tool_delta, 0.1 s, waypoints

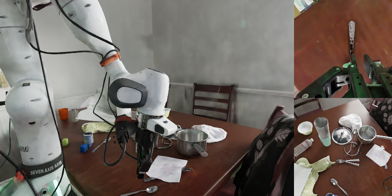R -39 369 525, -21 98 -3, -18 -1 98, 20. Camera 443, -1 21 98, 100 4 0

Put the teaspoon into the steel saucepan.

R483496543502500497507
